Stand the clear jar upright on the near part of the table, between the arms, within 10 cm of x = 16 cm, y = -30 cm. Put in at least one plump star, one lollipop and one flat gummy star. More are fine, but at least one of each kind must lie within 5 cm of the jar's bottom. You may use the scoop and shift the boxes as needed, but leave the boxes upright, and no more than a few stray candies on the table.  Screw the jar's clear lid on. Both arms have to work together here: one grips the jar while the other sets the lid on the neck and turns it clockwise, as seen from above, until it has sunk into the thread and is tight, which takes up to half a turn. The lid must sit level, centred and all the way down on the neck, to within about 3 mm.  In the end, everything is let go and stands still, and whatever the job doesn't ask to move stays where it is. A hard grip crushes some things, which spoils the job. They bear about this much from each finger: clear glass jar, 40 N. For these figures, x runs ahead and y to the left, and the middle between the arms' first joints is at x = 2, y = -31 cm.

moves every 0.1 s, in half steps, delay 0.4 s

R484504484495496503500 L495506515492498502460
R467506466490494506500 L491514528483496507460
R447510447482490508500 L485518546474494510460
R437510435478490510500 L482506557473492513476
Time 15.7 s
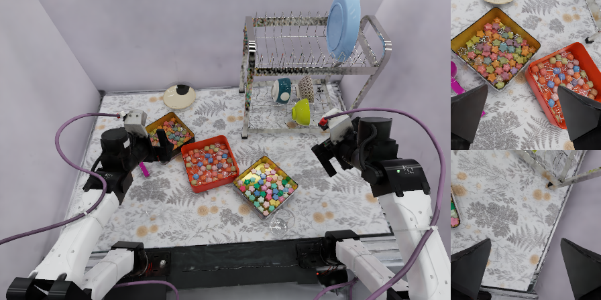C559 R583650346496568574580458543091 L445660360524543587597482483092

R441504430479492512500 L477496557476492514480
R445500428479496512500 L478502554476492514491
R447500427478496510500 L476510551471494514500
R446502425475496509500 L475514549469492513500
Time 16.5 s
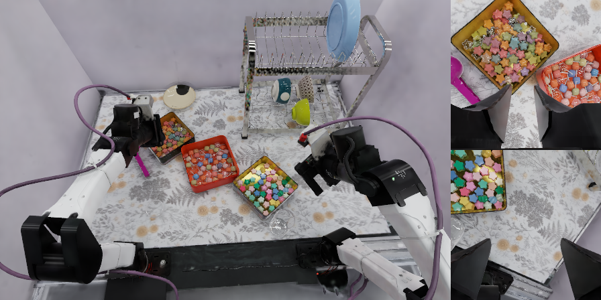C559 R566654331480579558574473562091 L442667373515565574599486493030

R447510431472498504500 L467518539462490510500
R445510432472498504500 L465518536462488510500
R449524439474498503500 L465520536461486508500
R455538445477498504500 L466524533458486508500
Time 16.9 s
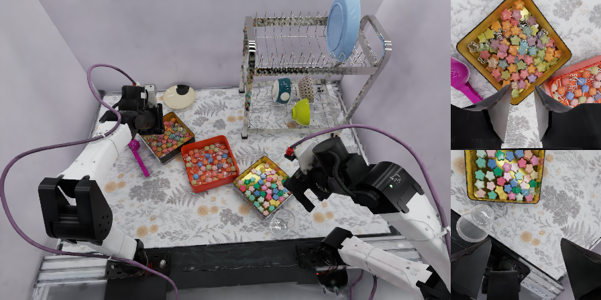C559 R556655320472585545568484571091 L440670383508577564600491499030

R462546453480498505500 L469526527460486507500
R472556468486500503500 L470544512461486504500
R479548484491502505500 L476556495463486503500
R482540497497504506500 L480556489466488501500
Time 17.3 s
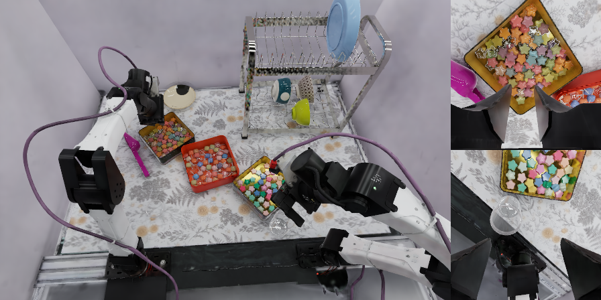C559 R547659310470590532563494577091 L437674392502586551600495504030

R484530500500504507500 L482548492473490502500
R487518501501502509500 L484532493481492499500
R487508501502502508500 L485522490487492501500
R489502501501502506500 L488514491491492501500
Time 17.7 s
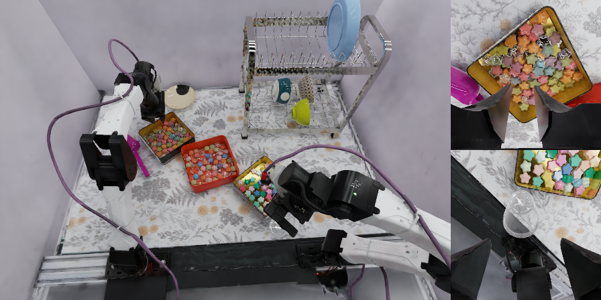C559 R545667305472593525562498578091 L435681398498593536600499508030

R491500501 L488512495495494499500
R493502500 L489514497496494500500
R493502500 L489518497495494499500
R495502499 L489522497495494499500
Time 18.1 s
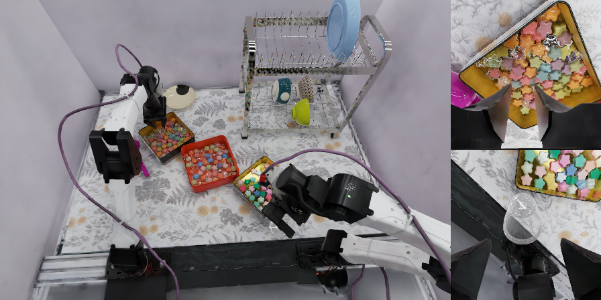C559 R544670305471592525563499578091 L434688398497596527599500510030

L489528497495496499500
L489524497496496500500
L490520499496496500500
L491514501
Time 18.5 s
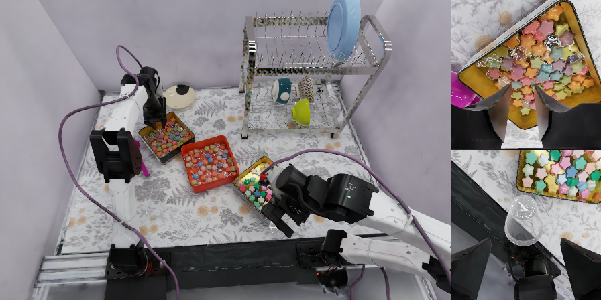C559 R543670305470592525563499577091 L434689398497596526599500511030

L491510501
L491508501
L491504501
L492504502
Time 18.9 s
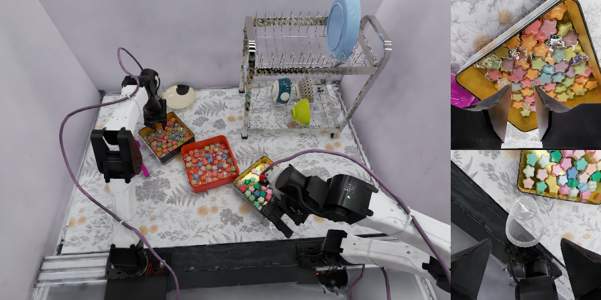C559 R543670305470592525564500577091 L434691397497597525599500511030

L492504502
L497502502
L499496503
L502492503
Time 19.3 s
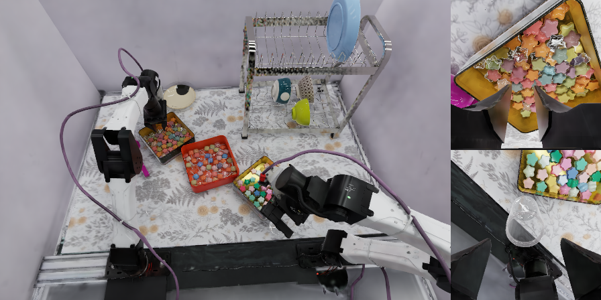C559 R543670305469592525563500577091 L433692397497597524599500511030

L502490503
L501492502
L502494499
hold
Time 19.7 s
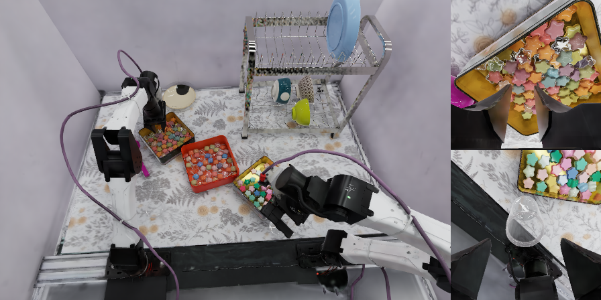C559 R543670305469592525563500577091 L432694397497597523599500513030

hold
hold
hold
R499516498 L499504491500508500500
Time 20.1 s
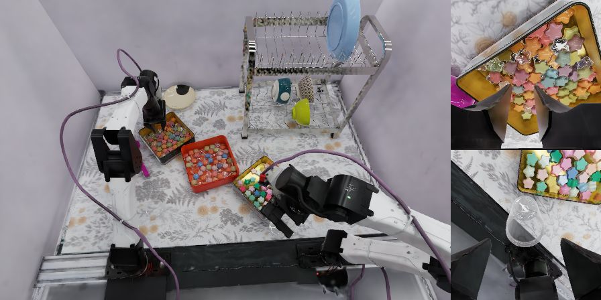C559 R543670305469592525563500577091 L432693397497597524599500513030

R499532498 L499510487500516500500
R497546499 L498510488500516500500
R492548502 L497496495504514500500
R488546507501500506500 L500478507509510499500
R486544508502500508500 L500474507511508499500
R486542508504500507500 L500488504508506498500
R484540509504500507500 L500502504508506498500
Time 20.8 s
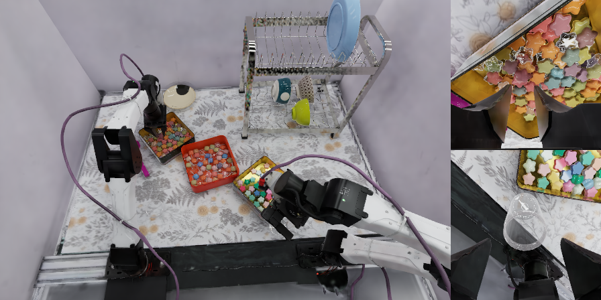C559 R544676304472593524563499578091 L432697395497598519599501510030

R484524509504500507500 L500516504506506499500
R484510509504502507500 L501528506506504499500
R486496508504502507500 L501534506505504497500
R488494507503502505500 L501534509506504499500
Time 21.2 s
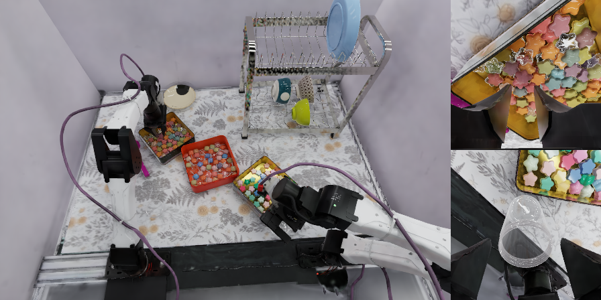C559 R544684303472593523563500578091 L432697395497598521600502508030

R491496505502500503462 L501518511506504499500
R493496504502500503462 L501516511506504499500
R495496503502500503472 L501516509
R497498502501500502492 L501516506
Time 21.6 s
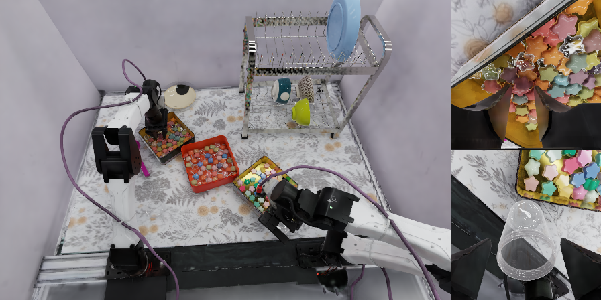C559 R543687304470593524563500578091 L432702394497598521600502508030

R498498501501500502492 L501516506
R499498503501500502492 L501516506
L500516504
L500516504
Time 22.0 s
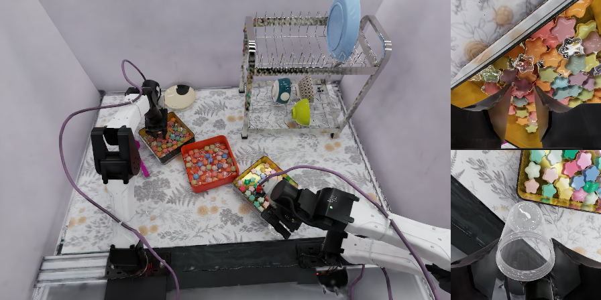C559 R543686304469592524563500578062 L432702395497597523600501508030

L501516502
L501516502
R503478498 L500514500497500499480
R504454495 L499514498497500499480
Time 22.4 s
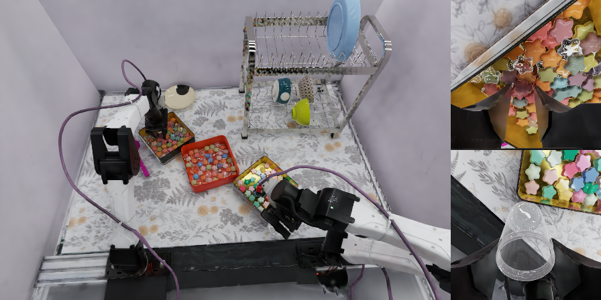C559 R542686304469592525563500578062 L432702395498597524600501506030

R507424492 L498514497496498500485
R508402491 L497514490494498501491
R512412489 L497514490494498501491
R499422489496502493490 L497488490494498501491
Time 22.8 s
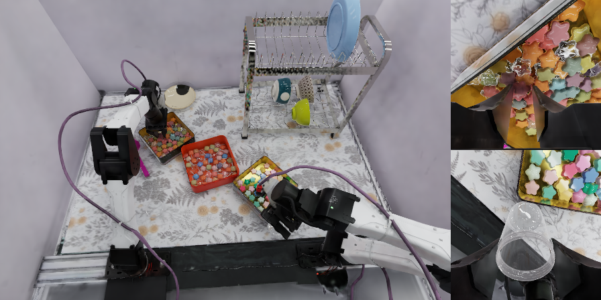C559 R542686304469592525563500578062 L432702396499597526600500506023

R479430491494502490490 L497462490494498501490
R451448498494502490490 L497434490
R431472507497504490490 L497408490
R441492510499506491490 L497400490
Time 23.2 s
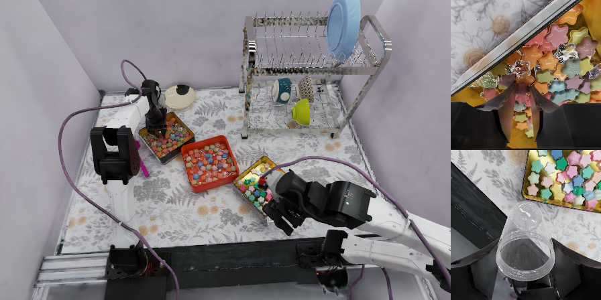C559 R541672304464589527562502578062 L432702397499596527600500506019

R436494516501506495490 L497398486501498502490
R421482522504506502490 L497406479
R420478525506506506490 L497418474
R413484525505506504490 L497432479
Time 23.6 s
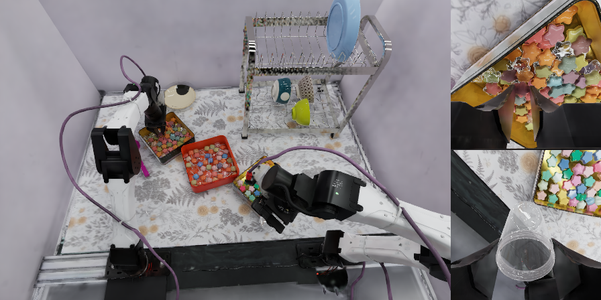C559 R532666304468592522561502580062 L432697398499597526600500506019

R412486523505506504490 L497456479
R418484522506504503490 L498474476494498501490
R413490522507504505490 L497476483
R413494522506504503490 L498472488
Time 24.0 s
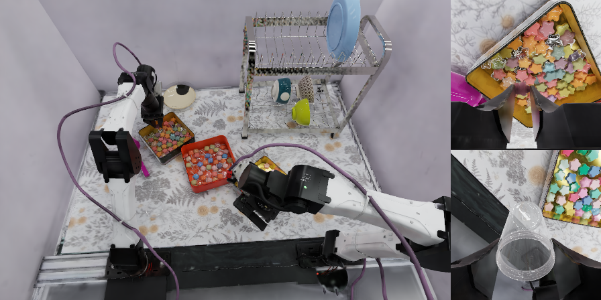C559 R522666305470593521561501579062 L432686398499596528600500506019

R422494521505504504490 L497472490
R421512522505504504490 L498474492
R427530521505504504490 L500478496
R437532518506504503490 L499482498
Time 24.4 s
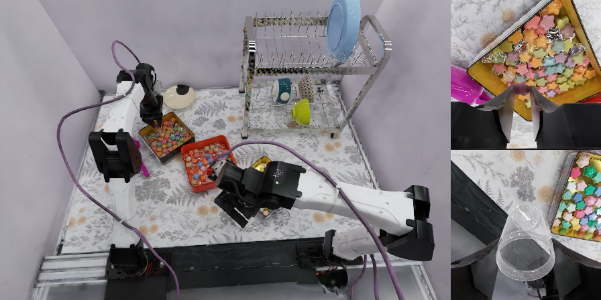C559 R510666307470593522561501579062 L432685397499597525600500506019

R437536518506504503490 L500484500
R443530517506504506490 L500488500
R445526517507504508490 L500494500
R452522516507504508490 L500494500
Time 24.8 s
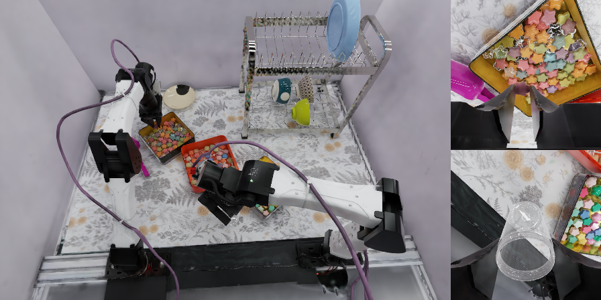C559 R500671309471593521562501579062 L432683396498597524600501506019

R461516513506504506490 L500494500
R468514512506502503490 L500494500
R474514510505502501490 L500494500
R476512511505502501490 L500494500
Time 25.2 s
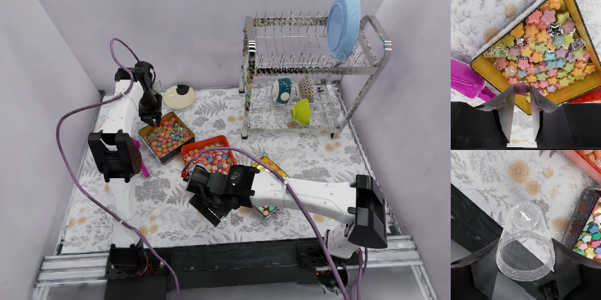C559 R494677310471593521562501579062 L432683396498597524600501506019

R476512511505502501490
R478510510505504501490
R478510510505504501490 L501504502
R480510509 L501504502
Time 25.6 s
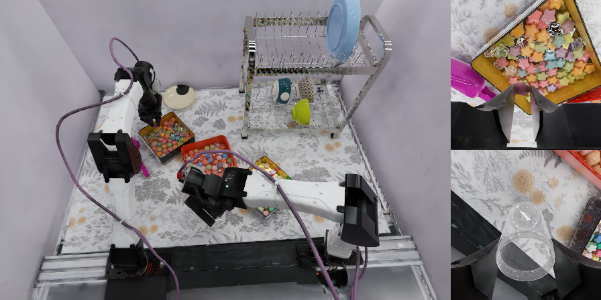C559 R490681311470593522562502579062 L432682396498597525600501506019

R484504509 L502502503
R486500508 L500500504
R491498508 L500500504
R491498508
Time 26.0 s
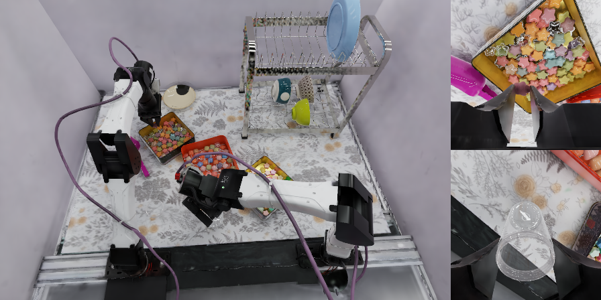C559 R488683311470593522562502578062 L432682395498597525600501506019

R492498507
R492498507
R492498507
R494496506
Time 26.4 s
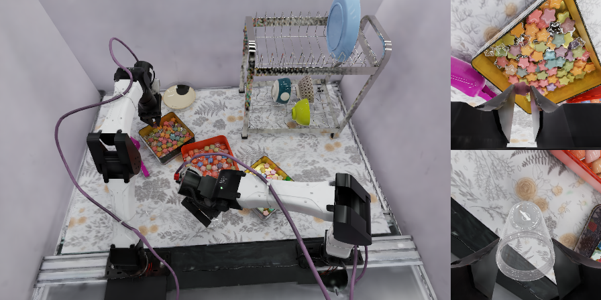C559 R487684311469592522562502578062 L432682395498597525600501506019

R495494503
R497494502
R498496501
hold
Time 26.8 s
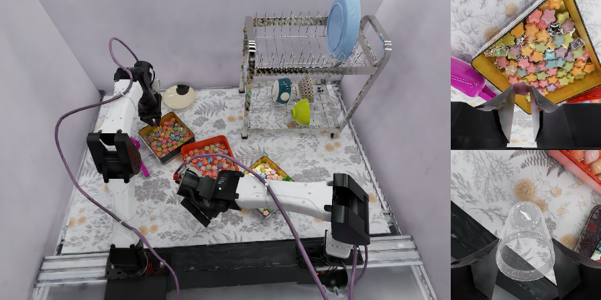C559 R487684312470592524563500578062 L432682395498597525600501506019

hold
hold
hold
hold
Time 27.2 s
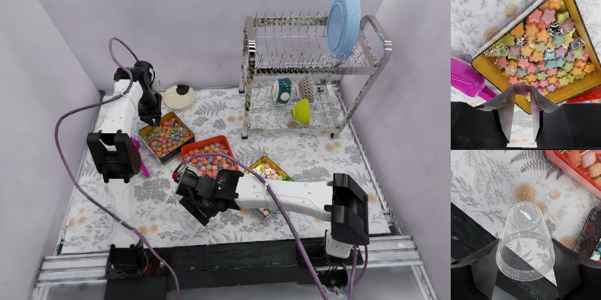C559 R486683312469592525563500577062 L432682395498597525600501506019

hold
hold
hold
hold
R502508499
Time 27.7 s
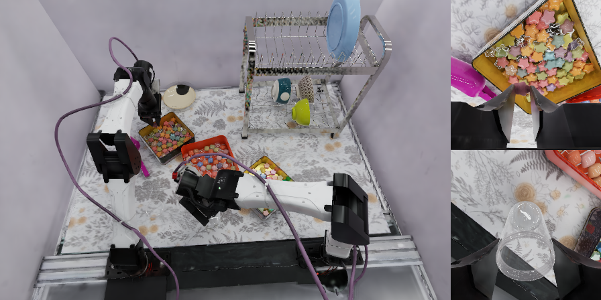C559 R486683312469592525563500577062 L432681396498597526600500506019

R502516499
R504522500
R504530500
R504530500
R506524499
R504518500
R506516499
R506516499499500498530
R508516498499498498530
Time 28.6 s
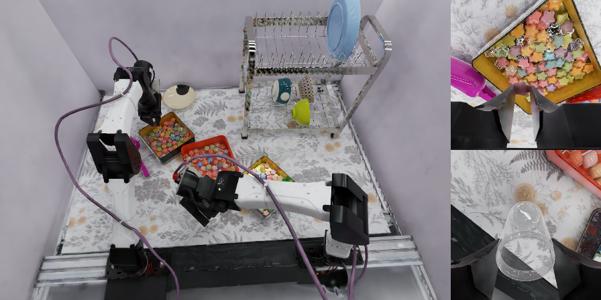C559 R486685312469592525563500577062 L432681396498597526600500506019

R506512499499498498526
R503508498
hold
hold
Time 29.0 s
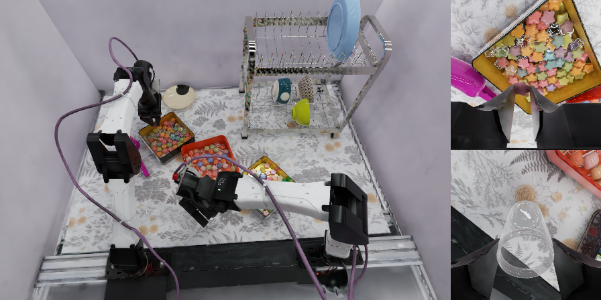C559 R486686313469592525563500577077 L432681396498597526600500506019

hold
hold
hold
R502474499
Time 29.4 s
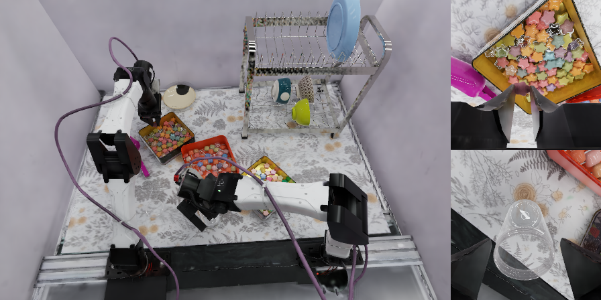C559 R486687312469592525563500577091 L432681396498597526600500506019

R502450499
R504420500
R505394501
R513388502
R545408514497502495460 L510492485500502500490
R575426526494504490460 L521482472
R593438537493504488460 L528474461500504500490
